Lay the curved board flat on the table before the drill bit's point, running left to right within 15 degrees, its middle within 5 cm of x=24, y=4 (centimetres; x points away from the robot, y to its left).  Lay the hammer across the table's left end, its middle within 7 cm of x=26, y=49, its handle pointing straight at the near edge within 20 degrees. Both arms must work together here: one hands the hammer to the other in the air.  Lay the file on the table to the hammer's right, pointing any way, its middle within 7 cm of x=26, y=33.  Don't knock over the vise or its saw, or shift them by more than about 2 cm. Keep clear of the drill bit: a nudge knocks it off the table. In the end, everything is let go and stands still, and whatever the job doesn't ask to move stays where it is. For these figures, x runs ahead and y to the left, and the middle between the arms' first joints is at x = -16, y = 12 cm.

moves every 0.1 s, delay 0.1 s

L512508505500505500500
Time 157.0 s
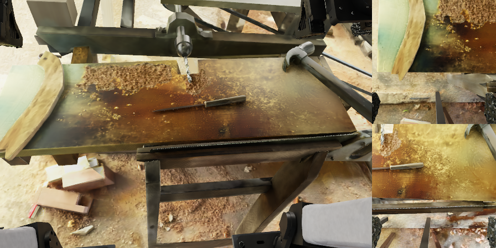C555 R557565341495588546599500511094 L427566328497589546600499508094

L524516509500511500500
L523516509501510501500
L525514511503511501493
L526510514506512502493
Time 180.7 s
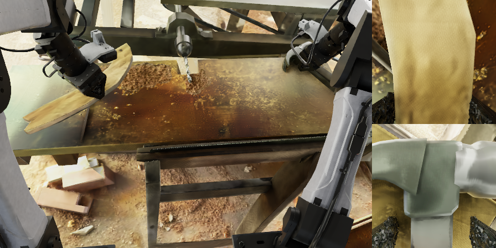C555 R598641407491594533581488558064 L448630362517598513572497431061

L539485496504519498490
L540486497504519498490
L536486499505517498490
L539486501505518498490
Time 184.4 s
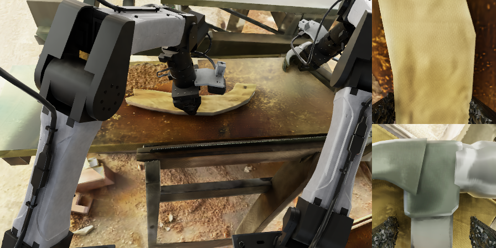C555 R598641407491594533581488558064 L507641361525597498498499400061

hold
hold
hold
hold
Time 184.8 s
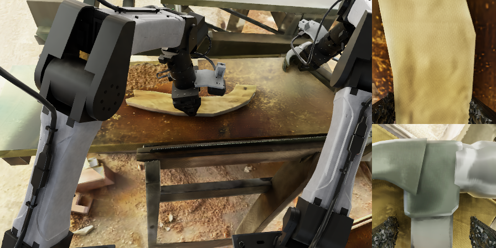C555 R598641407491594533581488558064 L507641361525597498498498400061

hold
R500500500500500500460 L499499500499500500520
R500500500500500500460 L499499500499500500520
R500500500500500500460 L500499500500500500518
R500500500500500500468
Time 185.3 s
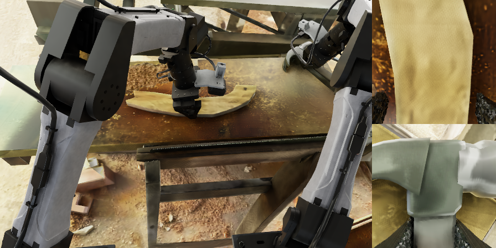C555 R598641407490594533581488558033 L507641361526597498498498400080

R500500500500500500468 L499499501
R500500500500500500468
R500484498501500497490 L495485501
R499468497502500494490 L491471500501499500500
R497446493503501491490 L488454495502493497500
R496424492504501488490 L485438488504488494500
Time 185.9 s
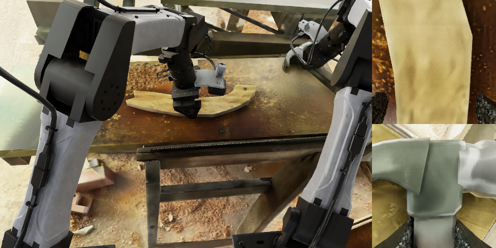C555 R597640404493595530581488558033 L507638360526597498498499400080

R497426496506501489490 L486443489504488494500
R488423496509505491490 L487450489504486493500
R492428506514505493490 L491472494502489495500
R496431514517504493490 L492488494500492498500
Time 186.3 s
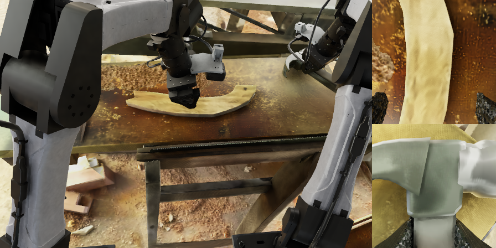C555 R593637395496598519582492557033 L505626357531595504506502400080

R503433526520502493490 L495490500500494498500
R497430520521506493490 L495481499503491496500
R498431520520505493490 L495481499503491496500
R499431522520504493490 L495481499504493496500
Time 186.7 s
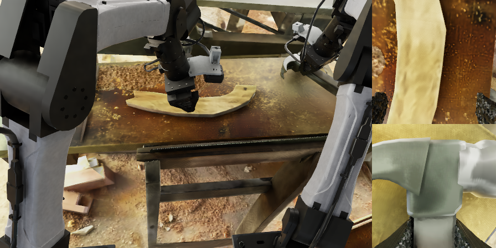C555 R591635392498598517584492554033 L504627355530595503511500401080

R502431530522502493490 L497480504505494496500
R505436531522501493490 L497482505504495497500
R498431522521505493490 L495478500504492495500
R498432522521505493490 L496478500504492495500
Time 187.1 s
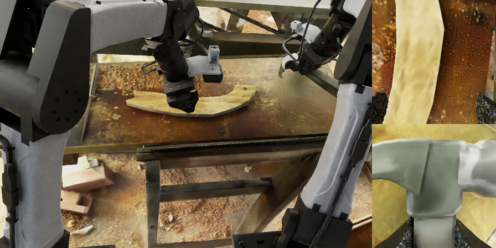C555 R590634392499598519585491552033 L504626355531595505513501401080

R487432513520509494490 L495474496506490494500
R478438506519512496490 L496474496507487492500
R473447498517515497490 L495476492506486492500
R469451496516517498490 L497474493507484491500
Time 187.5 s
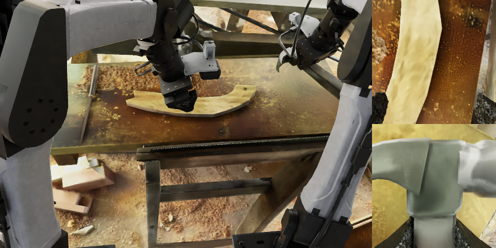C555 R582626387502598522589488544033 L501621351535593511522503403080

R471452499517519498490 L498473496508484490500
R474451503518520497490 L499474495508484491500
R474451505519521497490 L499474495508483491500
R474453505519522497490 L499474496508483491500
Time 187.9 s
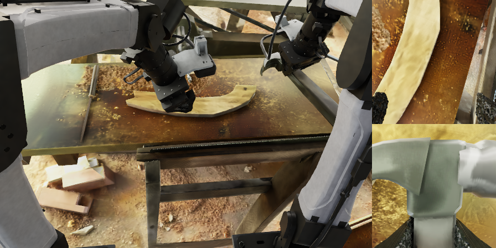C555 R569623378504598520595490530033 L500615347540589521536505407080

R474456505518522498490 L498475496508483492500
R472459505517522498490 L498475496509483492500
R471461505517523498490 L498475496509482492500
R471463503516523498490 L497476497509482492500
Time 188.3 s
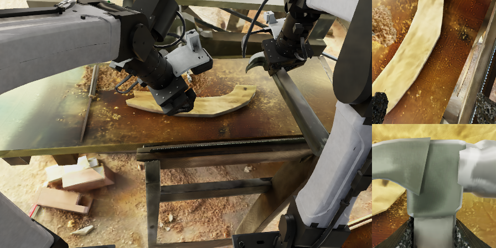C555 R557619374508597521599489513033 L499610343542586530549506413080

R470464502515523499490 L496475498510482492500
R469465501514523499490 L496475498510482492500
R471466499513523499490 L495475498510482492500
R470468498512524499490 L496474498510481492500
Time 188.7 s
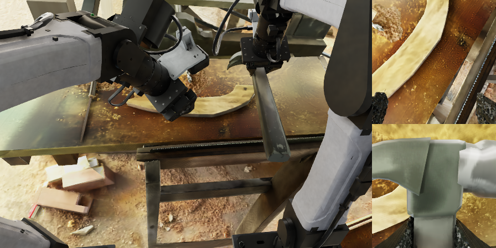C555 R542618370511597522599491494033 L498604338543580541562506422080

R470468498512524499490 L495474498510481492500
R471467499512524498490 L494474498509481492500
R470466502513524498490 L493474499509481492500
R471466506513523498490 L493475500509481492500
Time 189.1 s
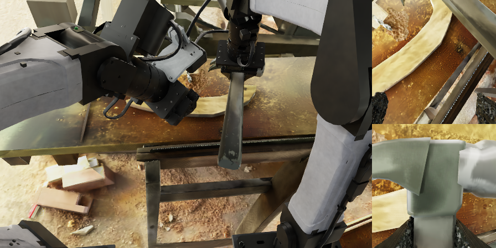C555 R529616364513597520597492477033 L498599334542576550573505431080

R475469510513522498490 L493478500509482493500
R482475510511519497490 L493480501509484493500
R489483509509517496490 L493482504508485494500
R494488508507514495490 L494483505508487495500
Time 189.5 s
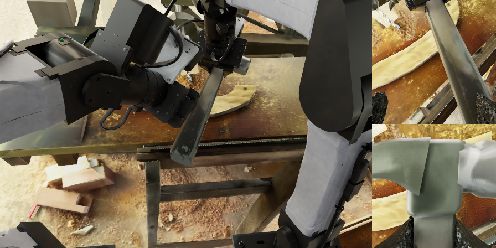C555 R519612363513597522593497462033 L497596332540572556580503440080

R497488509506512494490 L495484506507489495500
R498485511507510494490 L496485505507490496500
R499483512508508494490 L496485505507491496500
R499483512508507494490 L496486505507492496500
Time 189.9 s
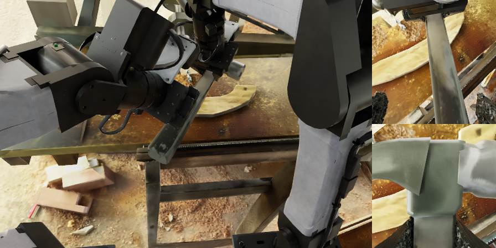C555 R516613362514597521590497456033 L497594331538571559582503444080

R499484511508506494490 L495486505507492497500
R499486511507506494490 L495487505507492497500
R501486511507505493490 L496487505507493497500
R504486512507504493490 L496488505507494497500
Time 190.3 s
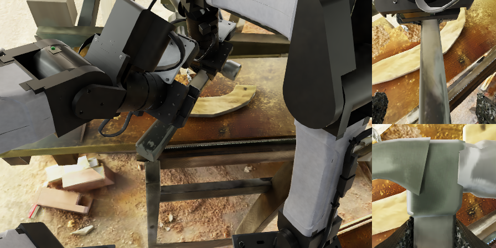C555 R513612362514597520587498452033 L496593330537570561584502446080

R507486512507503493490 L496489506506495498500
R508485512507502493490 L497489507506495498500
R509485512507501493490 L498489507506495498500
R508485513507501493490 L498489507506495498500
